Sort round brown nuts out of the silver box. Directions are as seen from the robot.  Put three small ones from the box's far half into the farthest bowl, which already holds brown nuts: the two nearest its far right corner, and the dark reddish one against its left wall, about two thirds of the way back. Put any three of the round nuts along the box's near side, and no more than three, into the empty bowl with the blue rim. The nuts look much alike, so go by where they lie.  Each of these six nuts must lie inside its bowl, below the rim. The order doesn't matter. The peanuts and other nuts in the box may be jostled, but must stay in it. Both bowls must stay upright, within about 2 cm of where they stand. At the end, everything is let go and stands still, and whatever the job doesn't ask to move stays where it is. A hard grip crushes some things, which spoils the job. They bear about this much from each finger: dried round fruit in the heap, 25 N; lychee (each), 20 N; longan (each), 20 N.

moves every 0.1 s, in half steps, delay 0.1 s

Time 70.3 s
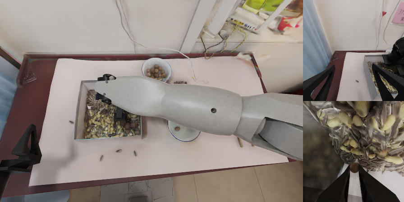C567 R490634314517593534401515508021e582565262 L426590267493514599600500507089e453587107

R526374519494498508500
R554404538488498508500
R580432557484498510500e572438514
R600478577484500510500e573448504
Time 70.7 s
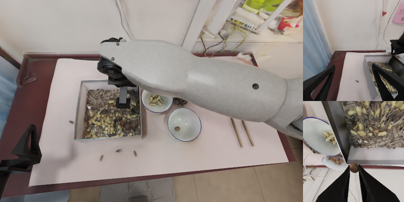C567 R496614319508597525400508504021e591556265 L426590267493514599600500507089e453587107

R609504587486500507500
R592538570488502505500
R572558548488500505500
R555572534490500505500
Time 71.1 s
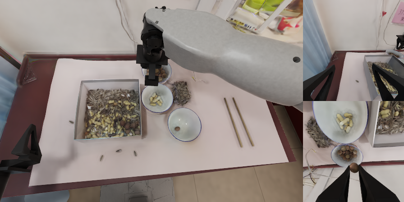C567 R516618335504599517400503503021e601551264 L426590267493514599600500507089e453587107

R544576529492500504500
R539578525493498502500
R536576525493500502500
R526560519
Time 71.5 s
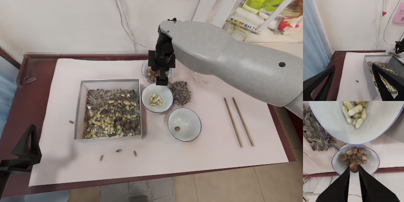C567 R523633341500599512400500502021e601554262 L426590267493514599600500507089e453587107

R517544514497500500500
R505520507
R497504503
R496498502
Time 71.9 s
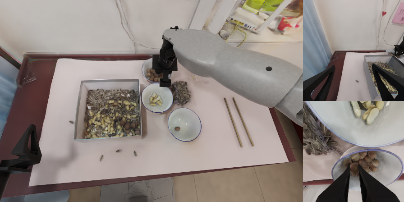C567 R526640342501599510400500502021e599556262 L426590267493514599600500507089e453587107

R496498502
R496498502
R496498502
hold
hold
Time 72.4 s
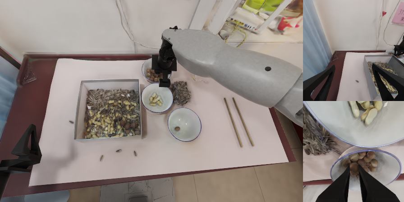C567 R525640342500599510400500502021e599556262 L426590267493514599600500507089e453587107

hold
hold
R500498500500500500514
R500498500500500500512
R492480485497496500508
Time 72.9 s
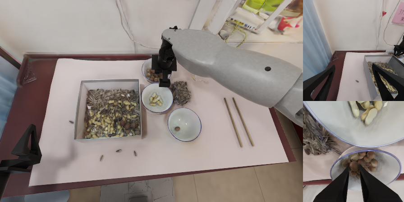C567 R525640342500599510400500502031e599556262 L426590267493514599600500507089e453587107

R482462472497494500500
R463434451493490502500
R457414443493488502500e524460512
R449410433492484501500e518458516
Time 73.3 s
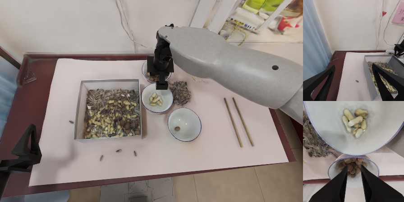C567 R517630331499600504400499494032e601553263 L426590267493514599600500507089e453587107

R446410428493482499500
R434438410488478498500
R428462397484476500500
R423490390484472497500
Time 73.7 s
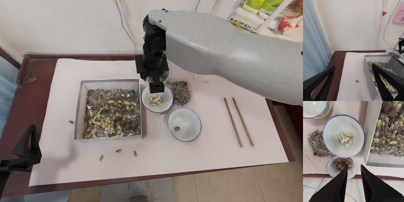C567 R509616318500600498401500483032e601548266 L426590267493514599600500507089e453587107

R420500387483470496500
R423518396483472496500e448494524
R428532405487476497500e445498522
R444544427490480497500
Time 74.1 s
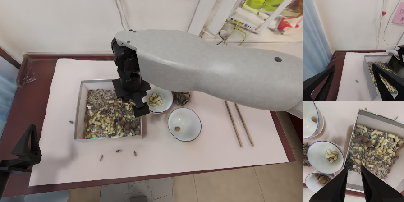C567 R495620296505599486407500464032e593549268 L426590267493514599600500507089e453587107

R448548443491486498500
R466556453493490496500
R477558459494492498500
R488538477
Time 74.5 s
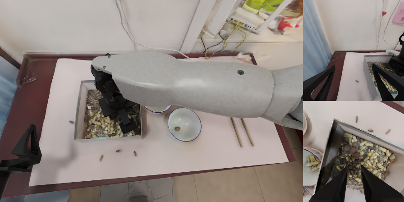C567 R485628285509598482411500455032e584553269 L426590267493514599600500507089e453587107

R497520495
R503512503
R502508507
R500506503
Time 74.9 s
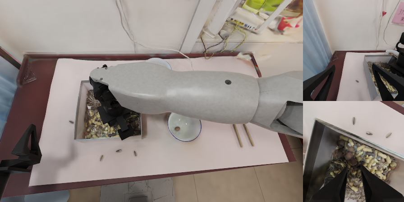C567 R484634283509598481411500454032e582556268 L426590267493514599600500507089e453587107

hold
hold
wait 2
R503506500
R504512498
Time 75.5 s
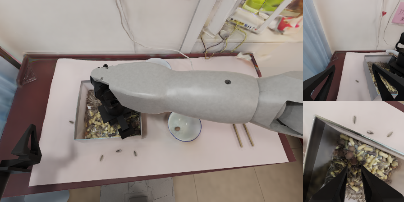C567 R485634283509598482411500454032e582556268 L426590267493514599600500507089e453587107

R503510497
R503510497
R504512498
R504510498
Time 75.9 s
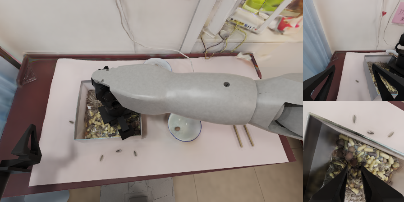C567 R485636283509598482411499454032e582557267 L426590267493514599600500507089e453587107

R503510497500500497500
R503512497
R501510498e499514492
R503512497e501516490
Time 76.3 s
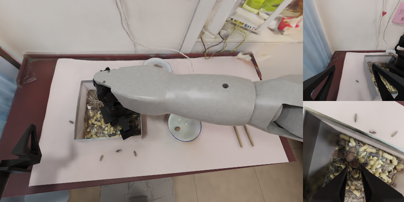C567 R485637283509598482411500454032e582558267 L426590267493514599600500507089e453587107

R501516493
R501512498
R502512501
R500512500
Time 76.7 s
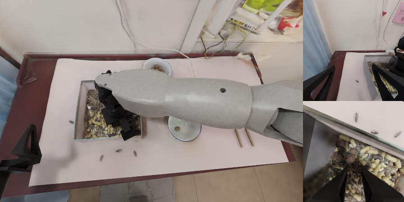C567 R486640283510598482411500454032e582560265 L426590267493514599600500507089e453587107

R498512499
R497512497
R498514496
R500512497
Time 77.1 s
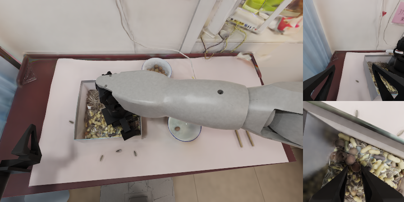C567 R486642283510598482411500454032e582561265 L426590267493514599600500507089e453587107

R500500500
hold
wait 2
R500502500500500500495
R500502500500500500495
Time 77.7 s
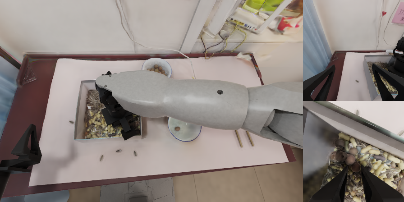C567 R486642283510598482412500453031e581561265 L426590267493514599600500507089e453587107

R500502500500500500494
R502502501500500500494
R500500500500500500494
R500500500500500500494
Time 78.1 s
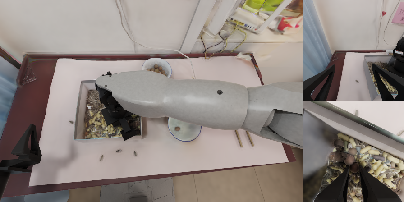C567 R485642283509598481411499454022e581561265 L426590267493514599600500507089e453587107

hold
hold
R506476500
R510450501501502498507
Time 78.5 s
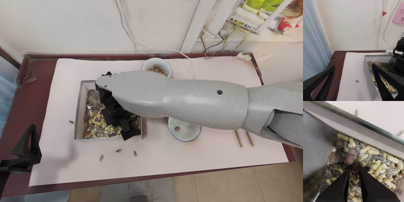C567 R486642283509598481411500454021e582560265 L426590267493514599600500507089e453587107

R520416498503504500500
R530392507504506501500
R555386510504510501500
R573392507506514500500
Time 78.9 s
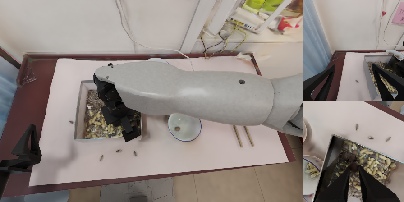C567 R491623281510598482410501457021e591553267 L426590267493514599600500507089e453587107

R601424502505518497500e601434492
R619450499505518497500e612440477
R632482496507520495500
R636500494505522497500
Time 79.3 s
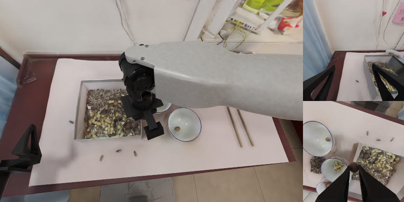C567 R508612282510598485406505466021e607543265 L426590267493514599600500507089e453587107

R627526490504518495500e602492432
R620544489504518495500e589504429
R597560488501514496500
R576566488498510499500
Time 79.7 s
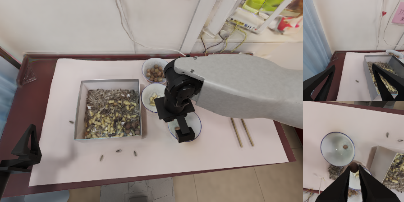C567 R534619281512598488403510480021e625542253 L426590267493514599600500507089e453587107

R557572491500508500500
R553576493501508498500e523538451
R552578491500506497500e519544450
R551584486497506500500
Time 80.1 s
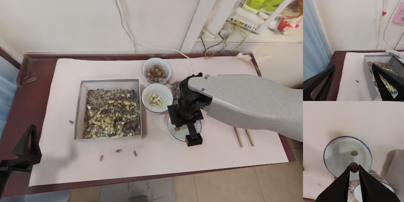C567 R542631281512599489402510484021e631546246 L426590267493514599600500507089e453587107

R544568485496506499500
R532546490
R511518499
R500500506e502510491
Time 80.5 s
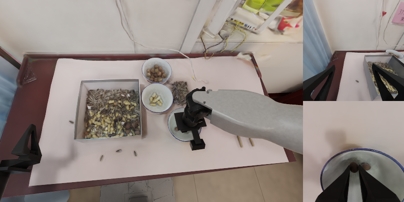C567 R551644279513598486401512487021e633551239 L426590267493514599600500507089e453587107

R496496502e501508493
hold
R501504493
R498502496
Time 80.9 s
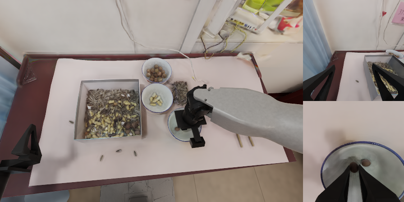C567 R550643280512598487401510488021e633551239 L426590267493514599600500507089e453587107

hold
hold
hold
R498498499501500498514
R500496500501500498511
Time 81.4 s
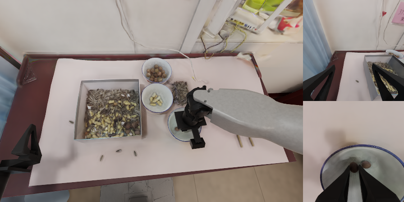C567 R550643279512598487401511487025e633551239 L426590267493514599600500507089e453587107

R487480502500504500507
R476464503
R456436505501508498500
R440414512501510498500
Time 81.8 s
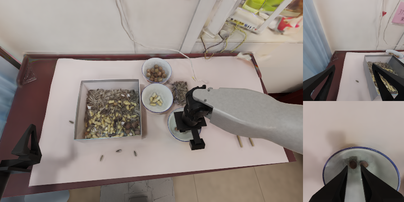C567 R548638278514598485401513490031e631551241 L426590267493514599600500507089e453587107

R423400513500512500500
R419398512501514498500
R404414511500516497500
R392428510500518497500e423478579
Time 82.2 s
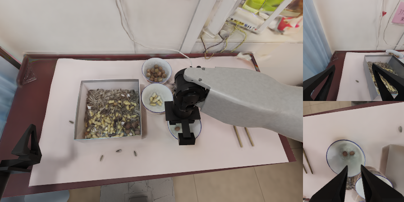C567 R535621280515598484401515499031e625549249 L426590267493514599600500507089e453587107

R376454510498520496500e404478586
R372464518498524493500e389482584
R363486520498528493500e374494577
R355506513495530493500e365502567
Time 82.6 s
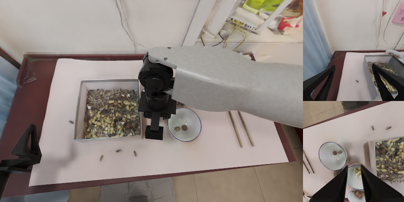C567 R515613282515597480402518513031e609547261 L426590267493514599600500507089e453587107

R371536506495528493500e375512549
R387556504495526493500e385522534
R413576497495520496500e409532515
R437582494497514497500
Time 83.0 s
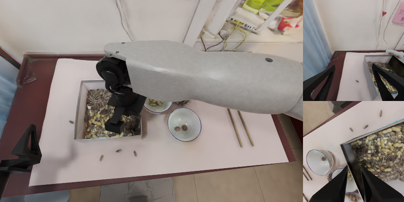C567 R494619284515596476407522528031e590549269 L426590267493514599600500507089e453587107

R467570490497510497500
R487556494497508497500
R497534500
R500518503
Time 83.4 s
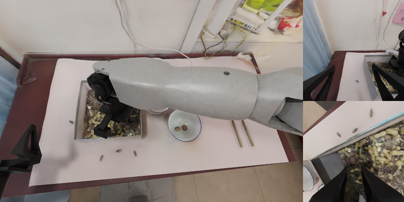C567 R488634281515595472409524533031e581555269 L426590267493514599600500507089e453587107

R503512503
R503510503
R502506504
R502502504
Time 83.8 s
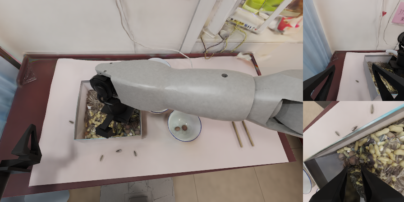C567 R488635282515595472409524534031e581556268 L426590267493514599600500507089e453587107

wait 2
R502508501
R504512498
R503510497
R504512495
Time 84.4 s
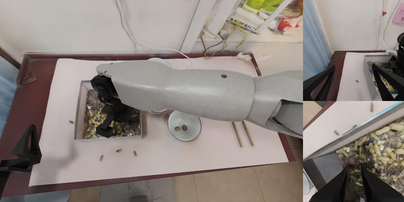C567 R488636282514595473409524535031e581556268 L426590267493514599600500507089e453587107

R504512495
R504510498500502497500
R504510495e499514492
R505512497e501516490
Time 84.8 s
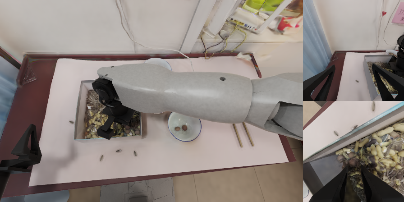C567 R489638281515595473409524535031e581557267 L426590267493514599600500507089e453587107

R504512493
R504510495
R504512498
R504510501
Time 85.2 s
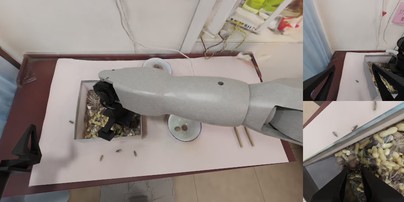C567 R489640280515595472410524535031e581560266 L426590267493514599600500507089e453587107

R504514498
R504516498
R504512498
R504512498
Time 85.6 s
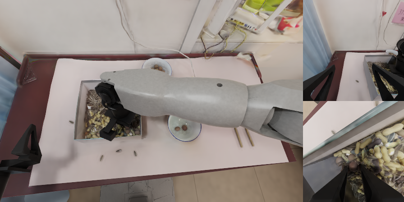C567 R490642280515595472410525535031e581561265 L426590267493514599600500507089e453587107

R506514500e502516488
R504512501e500516487
R504516493
R505516497
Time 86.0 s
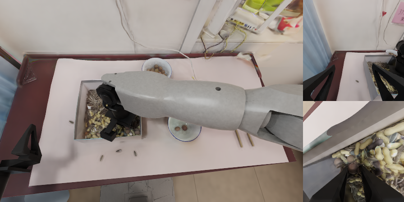C567 R490643280515595472410524535031e581562264 L426590267493514599600500507089e453587107

R500500500
hold
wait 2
R502502501500500500495
R502504501500500500495
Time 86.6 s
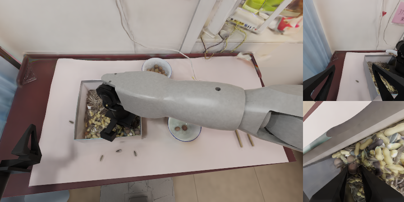C567 R490643280515595472410524535031e581563264 L426590267493514599600500507089e453587107

R503502500500500500494
R501502498500500500494
R500500500500500500494
R498500499500500500494
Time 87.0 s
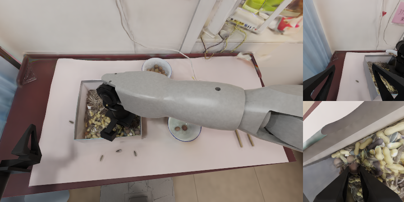C567 R490644281515595472410524535024e581563264 L426590267493514599600500507089e453587107

R501502498500500500495
hold
hold
R497476500
R495452503502500501507
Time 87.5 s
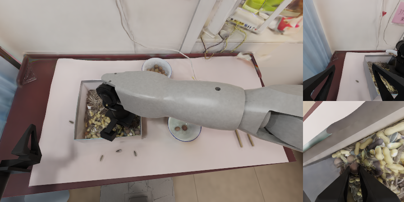C567 R490643280515595472410524535022e582562264 L426590267493514599600500507089e453587107

R499414510505500504500
R507384516506502505500
R528372526511504509500
R548376527514504509500
